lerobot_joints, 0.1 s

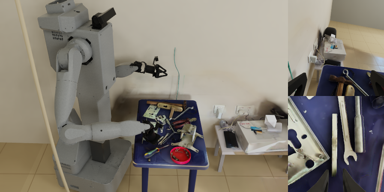R joints -14 -42 38 99 3 -44 51, 501 -160 19, 17 41 -90, 92 -38 0, 20. L joints -29 -6 8 -138 13 29 -13, 434 308 271, 94 27 -21, 31 -93 19, 89. Camera 860 -1457 1302, -26 78 -56, 95 32 0
{"right_j1.pos": -13.5, "right_j2.pos": -42.4, "right_j3.pos": 37.8, "right_j4.pos": 98.9, "right_j5.pos": 3.2, "right_j6.pos": -43.7, "right_j7.pos": 50.8, "right_grip.pos": 23, "left_j1.pos": -29.0, "left_j2.pos": -5.8, "left_j3.pos": 8.0, "left_j4.pos": -138.4, "left_j5.pos": 12.7, "left_j6.pos": 29.2, "left_j7.pos": -13.1, "left_grip.pos": 99}

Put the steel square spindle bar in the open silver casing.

{"right_j1.pos": -13.3, "right_j2.pos": -42.0, "right_j3.pos": 38.0, "right_j4.pos": 98.2, "right_j5.pos": 3.4, "right_j6.pos": -43.1, "right_j7.pos": 50.4, "right_grip.pos": 24, "left_j1.pos": -29.0, "left_j2.pos": -5.8, "left_j3.pos": 8.0, "left_j4.pos": -138.4, "left_j5.pos": 12.7, "left_j6.pos": 29.2, "left_j7.pos": -13.1, "left_grip.pos": 99}
